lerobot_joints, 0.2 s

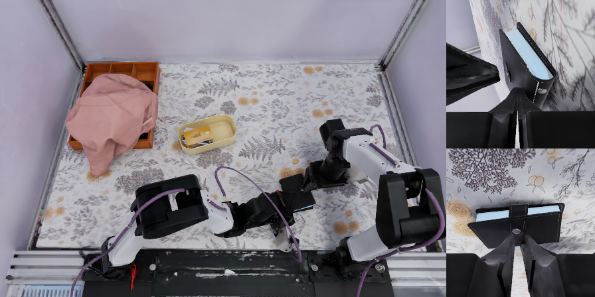R joints 8 87 50 -55 -5 90, 223 -225 45, -3 7 -100, -99 -14 2, 13. L joints -73 123 53 43 -3 87, 198 -178 27, 31 -84 -44, -15 42 -90, 0. Camera -173 8 964, 50 2 -87, 1 -100 -2
{"right_j1.pos": 8.1, "right_j2.pos": 86.9, "right_j3.pos": 50.2, "right_j4.pos": -55.2, "right_j5.pos": -4.5, "right_j6.pos": 89.6, "right_grip.pos": 15, "left_j1.pos": -72.7, "left_j2.pos": 122.6, "left_j3.pos": 53.1, "left_j4.pos": 42.8, "left_j5.pos": -2.5, "left_j6.pos": 87.2, "left_grip.pos": 0}

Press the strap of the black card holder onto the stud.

{"right_j1.pos": 8.5, "right_j2.pos": 88.8, "right_j3.pos": 49.6, "right_j4.pos": -52.8, "right_j5.pos": -5.2, "right_j6.pos": 90.0, "right_grip.pos": 15, "left_j1.pos": -72.7, "left_j2.pos": 122.6, "left_j3.pos": 53.1, "left_j4.pos": 42.8, "left_j5.pos": -2.5, "left_j6.pos": 87.2, "left_grip.pos": 0}
